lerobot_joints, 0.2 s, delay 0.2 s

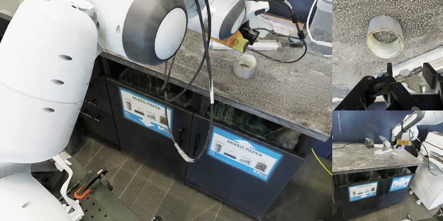R joints 7 40 0 -89 -2 159 2, 820 93 137, 48 5 -88, -10 100 0, 51. Camera 50 -275 726, 47 44 -76, 68 -73 0
{"j1.pos": 6.5, "j2.pos": 40.4, "j3.pos": -0.1, "j4.pos": -88.8, "j5.pos": -1.7, "j6.pos": 159.2, "j7.pos": 1.8, "grip.pos": 58}

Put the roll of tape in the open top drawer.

{"j1.pos": 6.2, "j2.pos": 51.4, "j3.pos": 0.3, "j4.pos": -79.6, "j5.pos": -1.6, "j6.pos": 161.1, "j7.pos": 1.1, "grip.pos": 58}
